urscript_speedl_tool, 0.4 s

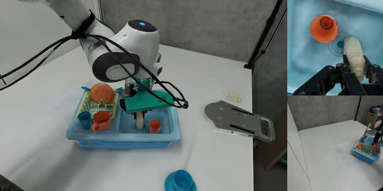R -7 468 444, -2 99 11, -98 0 -22, 28. Camera 566, 1 64 77, 100 -2 0

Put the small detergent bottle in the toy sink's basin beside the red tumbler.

speedl(in_tool([-0.001, -0.002, 0.003, 0.00, 0.00, 0.00]), a=5)
rq_move(236)
